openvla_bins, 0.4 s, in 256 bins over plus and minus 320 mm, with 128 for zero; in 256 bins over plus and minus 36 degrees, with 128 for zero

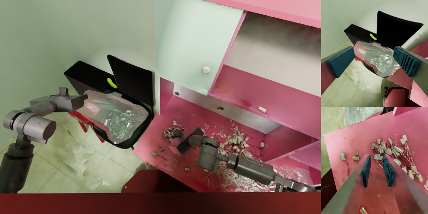R 72 165 796, -34 15 93, 75 -56 36, 22. L -378 -46 685, -1 -27 96, 100 -2 0, 74. Base. Camera 846, 0 -54 -84

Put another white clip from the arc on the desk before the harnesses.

132 125 128 129 129 129 75 128 128 128 128 128 128 255 128 128 128
